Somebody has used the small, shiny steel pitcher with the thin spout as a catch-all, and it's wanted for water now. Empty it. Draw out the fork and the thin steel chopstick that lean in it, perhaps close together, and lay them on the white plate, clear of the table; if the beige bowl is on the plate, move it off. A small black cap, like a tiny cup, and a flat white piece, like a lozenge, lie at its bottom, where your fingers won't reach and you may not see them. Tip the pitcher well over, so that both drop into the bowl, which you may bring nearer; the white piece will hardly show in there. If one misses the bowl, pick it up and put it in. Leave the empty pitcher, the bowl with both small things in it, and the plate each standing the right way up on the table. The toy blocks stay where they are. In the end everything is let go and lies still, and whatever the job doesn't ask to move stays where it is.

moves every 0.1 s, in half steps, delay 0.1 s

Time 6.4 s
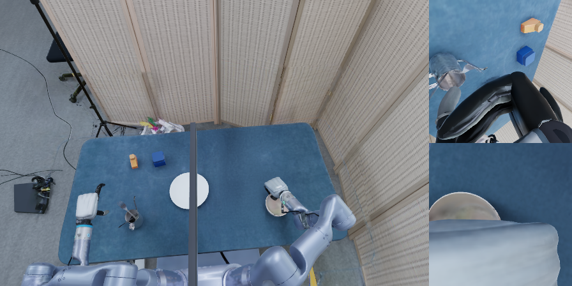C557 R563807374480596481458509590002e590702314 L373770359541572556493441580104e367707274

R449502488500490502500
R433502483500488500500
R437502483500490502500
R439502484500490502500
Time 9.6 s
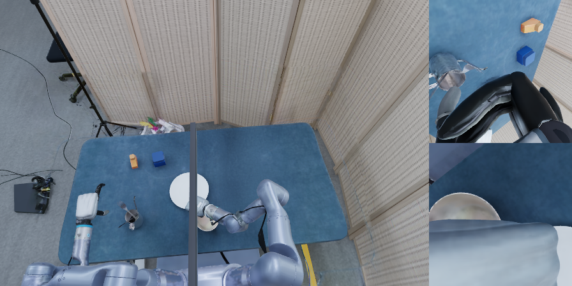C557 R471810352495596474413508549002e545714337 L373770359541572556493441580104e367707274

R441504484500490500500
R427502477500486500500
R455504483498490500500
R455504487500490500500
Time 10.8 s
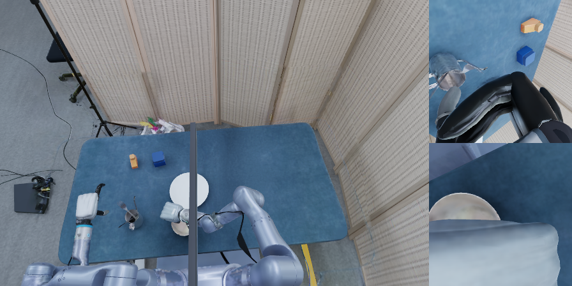C557 R443813346500596473405508531002e525718334 L373770359541572556493441580104e367707274

R486508493
R490510493500496500500
R494514494
R496516496500496498500
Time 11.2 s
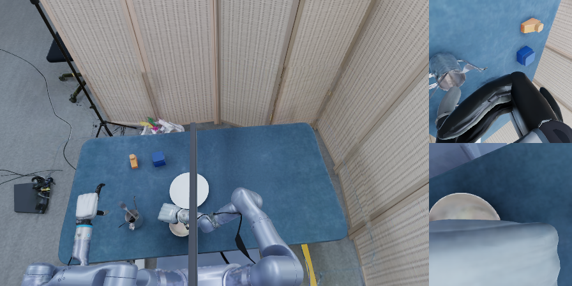C557 R441814345501596473404508528002e524719333 L373770359541572556493441580104e367707274

R496512496
R498506496
R500504496
R500504496
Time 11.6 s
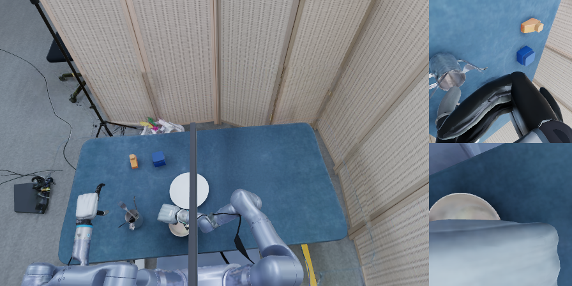C557 R440816345501596474404509527002e523721333 L373770359541572556493441580104e367707274

R502504496
R502502496
R502502496
R502502498
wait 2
R502502498498498500530
R500502498498498500530
R498498502502500500517
R496496506502502502505
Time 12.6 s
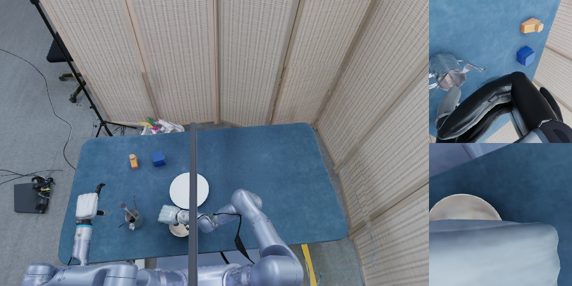C557 R441817344502596472404509526022e524721333 L373770359541572556493441580104e367707274

hold
hold
hold
hold
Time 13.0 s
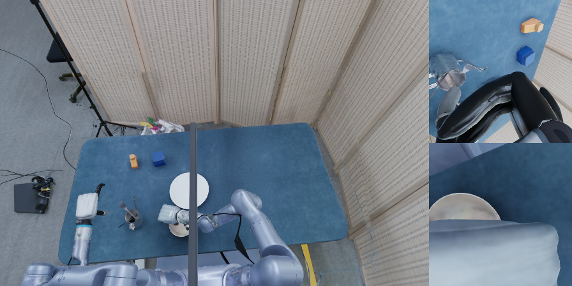C557 R441816345502596473404509526023e524721333 L373770359541572556493441580104e367707274

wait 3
R500482500502502502500 L500504498498498494460
R500466500502506504500 L500508498497496490460
R514448505506512506500 L498516496491494481460
R529438508507516509500 L498522494490492475473
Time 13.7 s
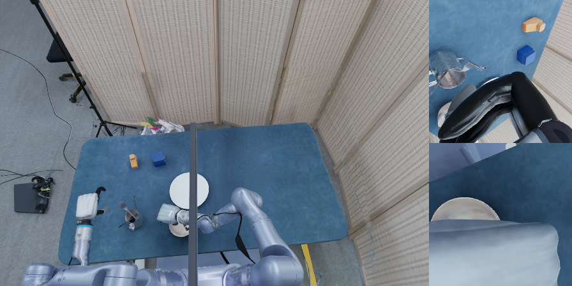C557 R440813344499596473404507528023e524719333 L373771359543571556490442581063e367707274

R525452510506514506500 L496516496491494483491
R543470515506514504500 L498516496491494483500
R563476511506514506500 L498518496492492477500
R571478513506516506500 L500518496492492477500
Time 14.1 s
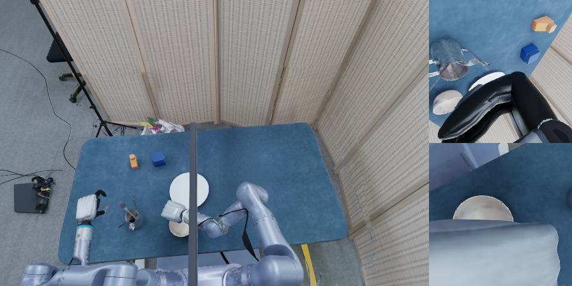C557 R447802345490597478408500538023e530714336 L373775357552567553476451584035e367706274

R571480515508516507500 L500518496491492479500
R571482513508514507500 L498518496491492479500
R573484511506514506500 L498518496492494477500
R549488510504510504500 L500510498493496485500
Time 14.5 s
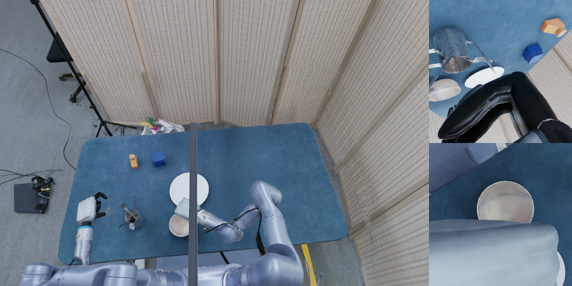C557 R460799346484597482412494547023e540715337 L373779356558562553465460585035e367705274

R550488508504510504500 L498512498493496489500
R562484506506512506500 L500514498493494481500
R576484509506514506500 L498518496491494479500
R548488507504508504500 L498512498493496487500
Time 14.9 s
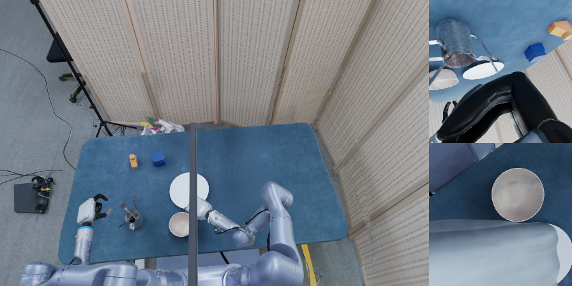C557 R473795348477597487417488554023e551717335 L373782356565555552456471585035e367704274

R548488507504510504500 L498512498493496487500
R562484506506512506500 L500516496491494481500
R576486509506514506500 L498520496491494479500
R550490506504508502500 L498512498495496488500
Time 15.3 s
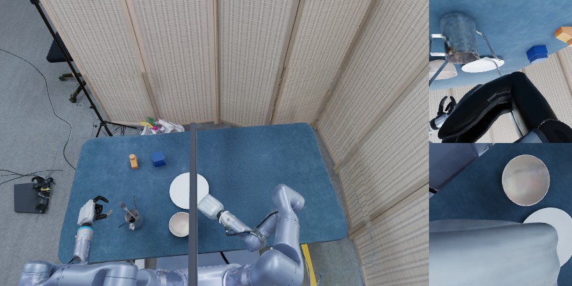C557 R484792349472596492422482560023e560718332 L373785355570549552450482585035e367704275

R548488505504510502500 L500514496493496487500
R560484506506512506500 L502516496491494481500
R576484509506514506500 L500520494489494479500
R550490506504508504500 L498512498493496487500
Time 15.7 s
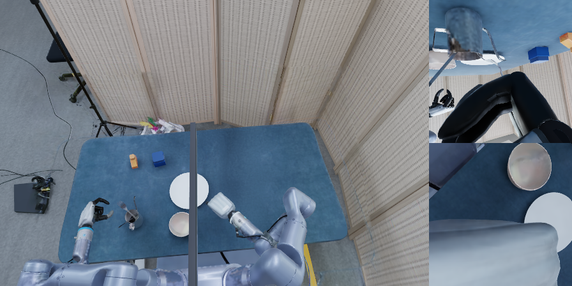C557 R495789351468595498428477565023e569717328 L373788354574543553445493583035e367703275

R548488505504510504500 L498514496493496487500
R562484506506512504500 L500514498493494481500
R576484507506514504500 L500520494491494481500
R550490504504508504500 L502514496495498488500
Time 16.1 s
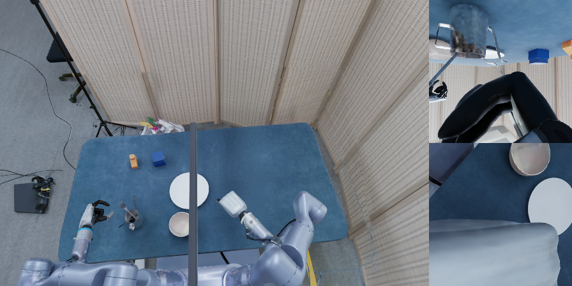C557 R505787352464593502433473569023e576716324 L373790354576537554441503581035e367703276

R550490506504510504500 L502516496493498487500
R562484506506512504500 L502518496491494481500
R576482509506514504500 L502520494489494479500
R550488506504508502500 L502514496493498487500
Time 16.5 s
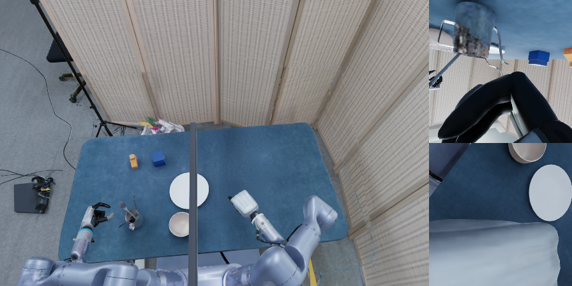C557 R518783353460591509441467574023e583714319 L373794353578529556439516578035e367703277

R550490506504510502500 L504512498495498488500
R562486504504512506500 L504512500493494481500
R576484507506514504500 L506518498489496479500
R548488505504510502500 L506512498493498487500
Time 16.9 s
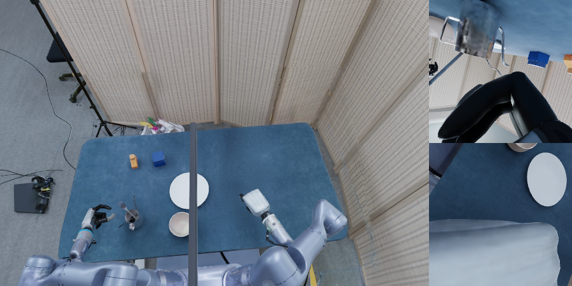C557 R529781354457589514449463577023e589712314 L373796352579521558439528574035e367703278

R548488503504510502500 L508508503493498489500
R562484504506512506500 L512504507491494481500
R576484507506514504500 L511504509491496479500
R550490506504508502500 L506504504495498488500
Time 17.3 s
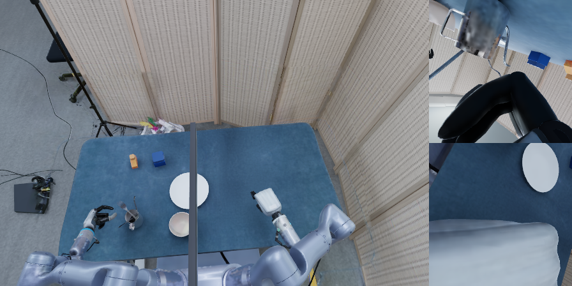C557 R541778355454586521457458580023e593710309 L375797353579514560440540570035e367703281

R550488506504508502500 L508504503495498492500
R562484504506512506500 L512502507491496483500
R574482507506516504500 L515502509491496481500
R548488503504510502500 L508502507495500490500
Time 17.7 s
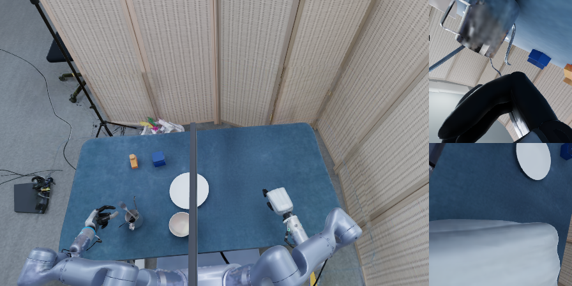C557 R552775356452584527465454582023e595708305 L376798355578508562443550565035e368702283

R550486506504510502500 L506502502496500494500
R562482508506512506500 L506502502496500496500
R576480509508514505500 L508500503497498492500
R550488506504510502500
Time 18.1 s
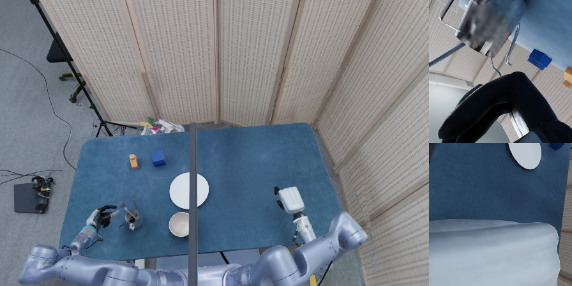C557 R561772358451581532473451583024e597706301 L377798355578505563445554564035e368702285

R544488505502510502500
R546486505504510504500
R552488506504510502500
R540490505504508502500
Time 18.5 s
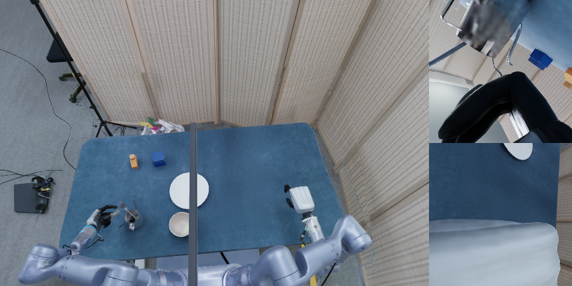C557 R571770359450578538480448583024e599705298 L378798356577504563446556563035e368702285

R532490504504506500500
R524494502
R520494501500504500500
R520494503
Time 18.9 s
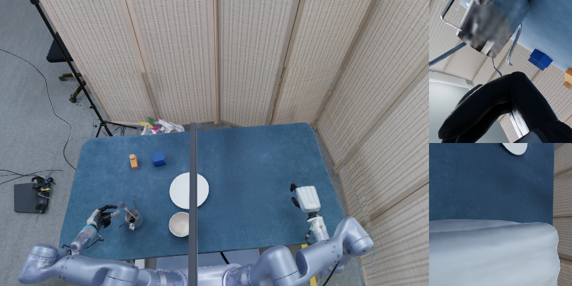C557 R578768359451577541485446583024e600705296 L378798356578504563446556563035e368702285

R518496503502504500500
R518496501502504500500
R516496501
R516496501502504500500
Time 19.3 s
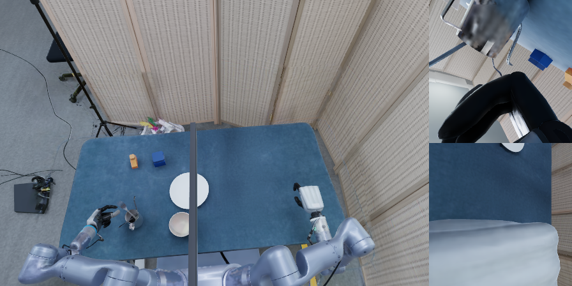C557 R581767360450576543487445583024e600704295 L378798356578504563446556563035e368702285

R512498501
R504498500
hold
hold
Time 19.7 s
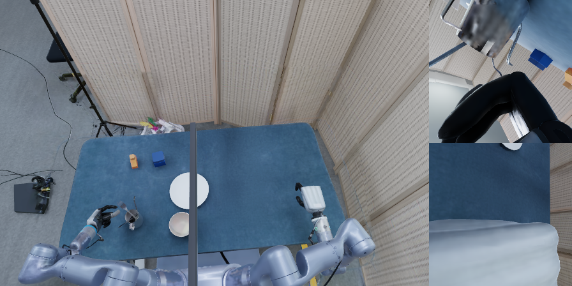C557 R582767360451575544488445582024e600705295 L378798356578504563446556563035e368702285

L507502509
L515502513
L519500517
L517502513
L515502511
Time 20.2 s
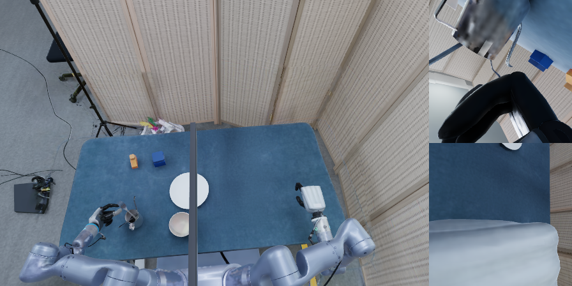C557 R582767360451575544488444582024e600705295 L380798358578504563446556563035e369702286

L515502511
L513500513
L513500511
L510500507
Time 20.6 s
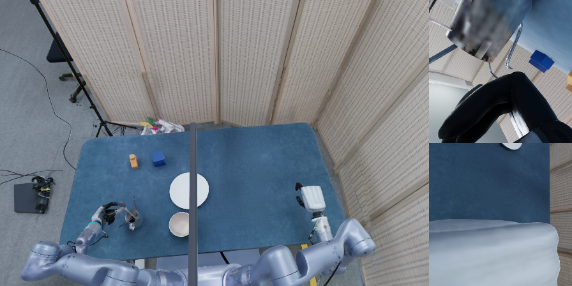C557 R582767360451576544488444582024e600704295 L382799360578504563446556563035e369702287

L506500502
L504500502
L504500502
hold
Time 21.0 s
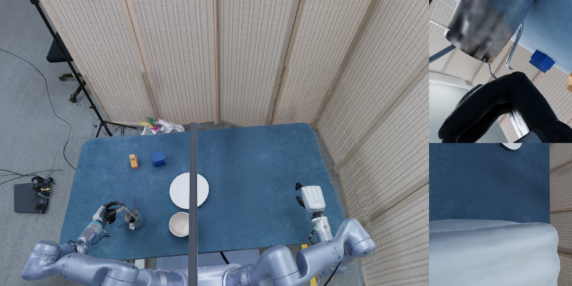C557 R582767360451575544488444582024e600704295 L383799360578504563446556563035e369702287

L502500500500500500466
L502500500500500500466
hold
hold
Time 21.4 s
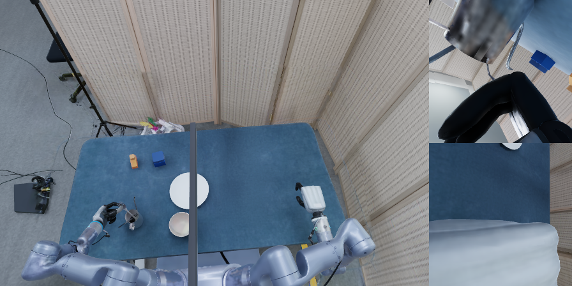C557 R582767360451575544488444582024e600704295 L383799360578504563446556563002e369702287

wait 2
L494486504
L485470507
L473442512
L467422514
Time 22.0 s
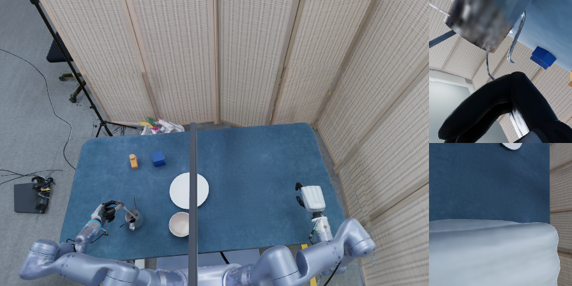C557 R582767360451575544488444582024e600704295 L382794361577503564446557563002e369698288

L463414515
L463414515
L471436510
L481456507
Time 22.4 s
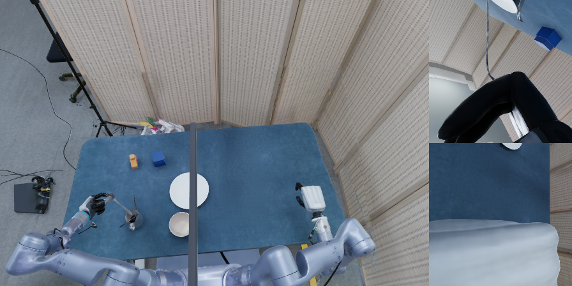C557 R582767360451575544488444582024e600704295 L375779364577502564446557562002e370685289

L492480501
L496494500
hold
hold
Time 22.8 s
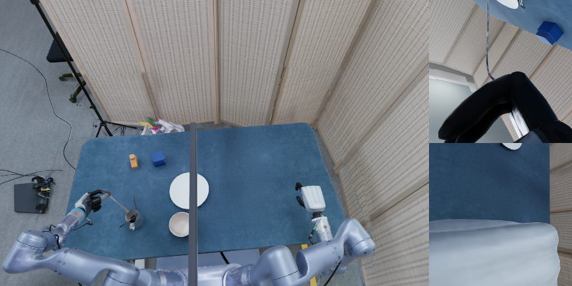C557 R582767360451575544488444582024e600704295 L373774365578504563446556563002e371681289

hold
L508498501502502504500
L518494503504506506500
L533486508509510511500
L546482507515516519500
L555478510517516519500
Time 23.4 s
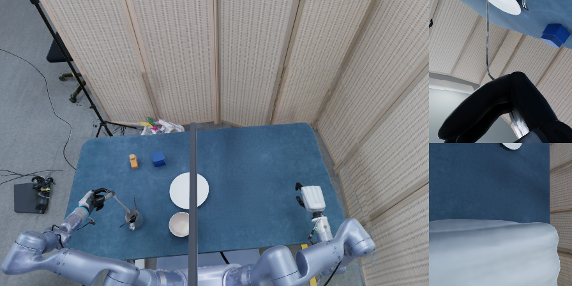C557 R582767360451575544488444582024e600704295 L379773366582508556447548570002e371680288

L557476512517516521500
L559474514519516521500
L561474514519518521500
L565480515519518521500
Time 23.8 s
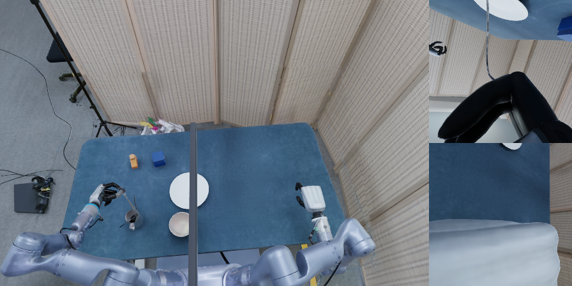C557 R582767360451575544488444582024e600704295 L392769368588518545452529583002e371679288

L567486515518520523500
L569492513517520521500
L569496513516520523500
L571498513516520523500
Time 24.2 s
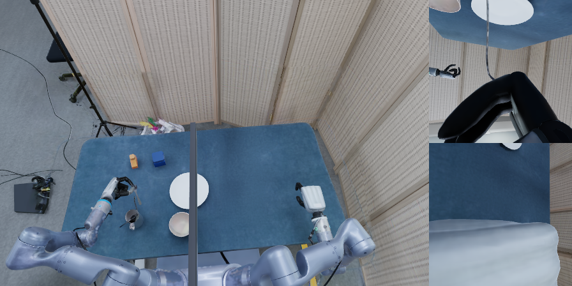C557 R582767360451575544488444582024e600704295 L406766370589530534462509592002e372681292

L571498511517520521500
L571500511517520521500
L571500511516522523500
L571498511516522523500
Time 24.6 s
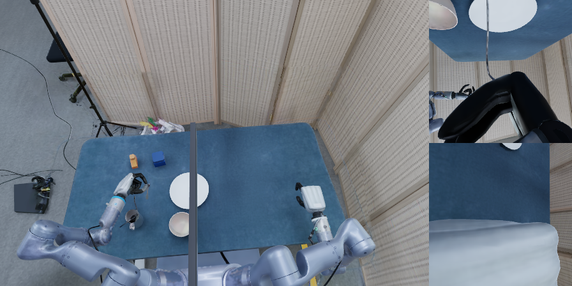C557 R582767360451575544488444582024e600704295 L418766373587542525475493597002e373686297

L571498511516522523500
L572500509516522523500
L574500509516522523500
L570504509516522523500
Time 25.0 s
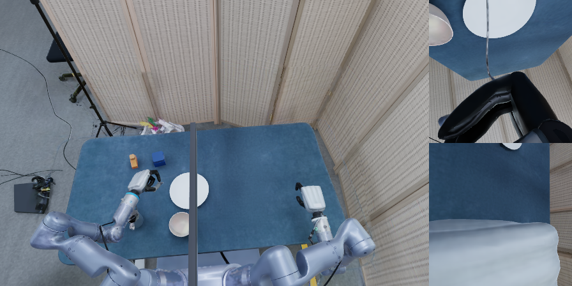C557 R582767360451575544488444582024e600704295 L433766375581556517495477597002e377690305

L568510509516522523500
L556526508516522525500
L550538506516522523500
L542554505516522525500
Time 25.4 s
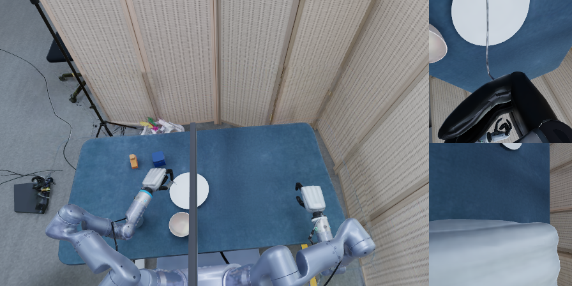C557 R582767360451575544488444582024e600704295 L447770377570570513518465592002e383697313

L540560503516522525500
L538562501516524525500
L536562501516524525500
L536564503516524525500
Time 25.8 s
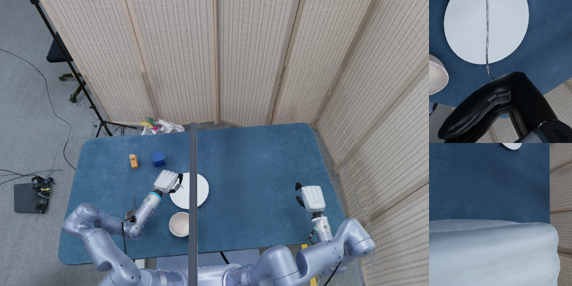C557 R582767360451575544488444582024e600704295 L454782379558581512539460583002e389707317

L538564501516524525500
L538564501516524527500
L540564501516522527500
L538562501516522525500
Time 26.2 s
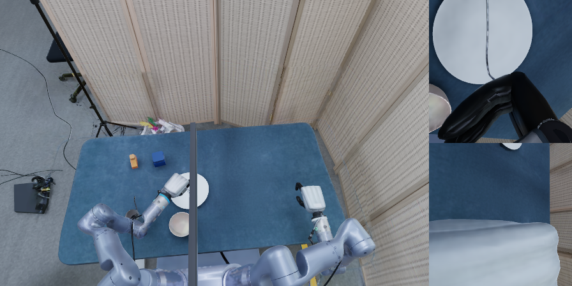C557 R582767360451575544488444582024e600704295 L460795380543589515560460569002e397717320

L538562499516524525500
L524538498509514517500
L520534497507512515500
L518538503511514517500
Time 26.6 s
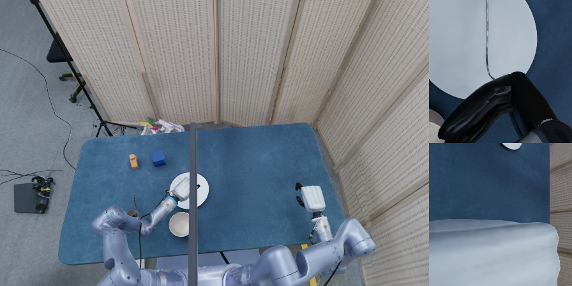C557 R582767360451575544488444582024e600704295 L466805380531593519574464557002e405724321

L520542497511516517500
L514524495505510508500
L508520497503508508500
L504522500505508510500
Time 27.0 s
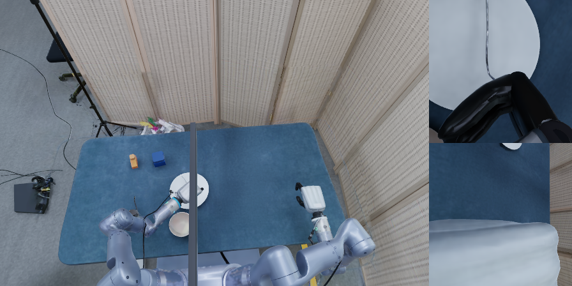C557 R582767360451575544488444582024e600704295 L469811381524595522581468549002e409729320

L506522498505508508500
L506518496506506506500
L504516496504506506500
L502514498502504506500
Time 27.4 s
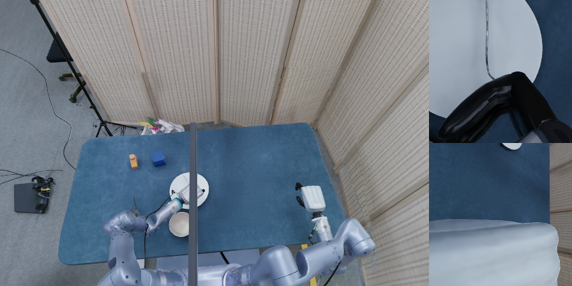C557 R582767360451575544488444582024e600704295 L470815381520595525585471543002e412731319

L500514500504504506500
L502514498504506506500
L500514496504506504500
L500508498
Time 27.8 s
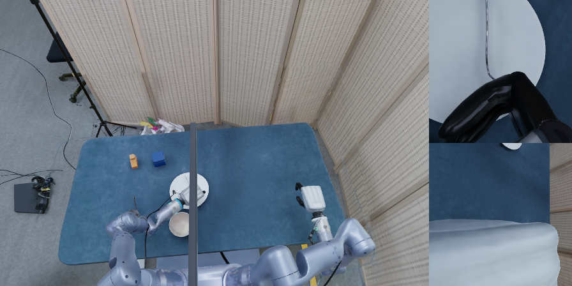C557 R582767360451575544488444582024e600704295 L470817381517595526588473540002e414733319

L500504498
hold
hold
hold
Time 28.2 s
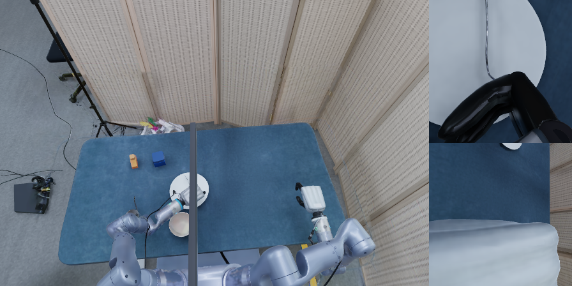C557 R582767360451575544488444582024e600704295 L470818381516595527588474539002e414734318

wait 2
L498502498498500500532
L498500498500500500532
L498500500500500502518
L498500500500500502505
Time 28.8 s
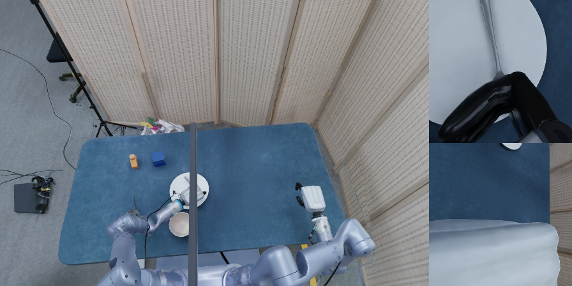C557 R582767360451575544488444582024e600704295 L470818380517595527588474539023e414734318

hold
hold
hold
hold
hold
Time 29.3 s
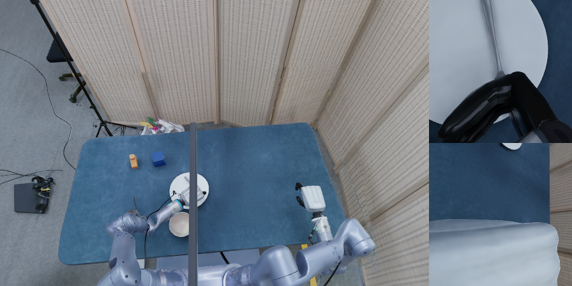C557 R582767360451575544488444582024e600704295 L470818380516595527589474539025e414733319

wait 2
L500492500498502502505
L500484500496504506505
L498468502493510514500
L496456502491514517500
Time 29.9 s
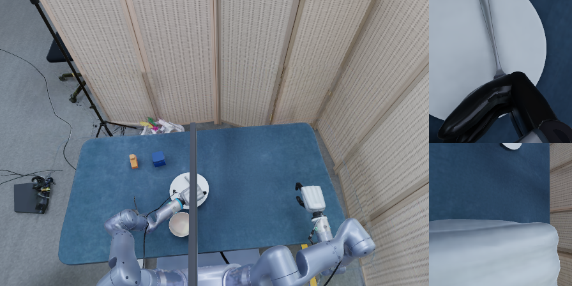C557 R582767360451575544488444582024e600704295 L470816380513596524590479537026e413728322

L484450499490520523500
L475452490488522527500
L461462479488524529500
L452472472488524529500
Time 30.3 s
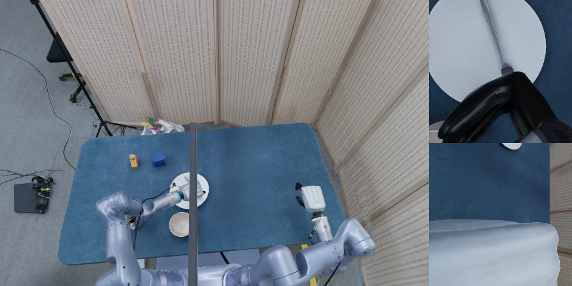C557 R582767360451575544488444582024e600704295 L467807377500599514597496525026e412708329

L444482466486524531500
L444482466486524529500
L442482466488526529500
L440482464488526529500
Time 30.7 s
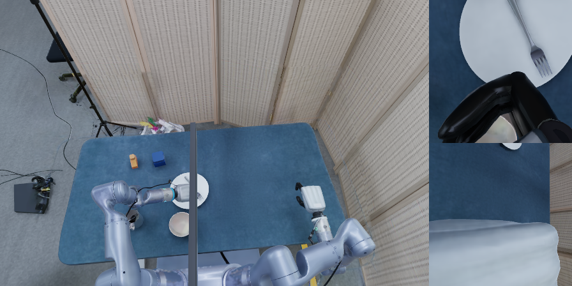C557 R582767360451575544488444582024e600704295 L458803371484599505598515511026e415693332

L442482464488526529500
L444482464486526529500
L445482462486526529500
L442482464488526529500
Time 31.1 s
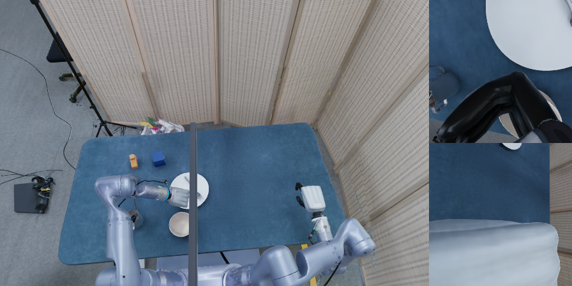C557 R582767360451575544488444582024e600704295 L445799362462593498592537489026e423682332

L443484462486526529500
L445484462486526529500
L445484462486526529500
L445484460484524529500
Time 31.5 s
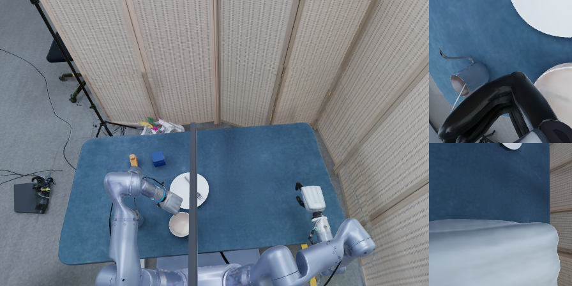C557 R582767360451575544488444582024e600704295 L434796355446584498581551471026e430677331

L443484460484524529500
L443484462484524527500
L443484460484524527500
L443484460484524529500
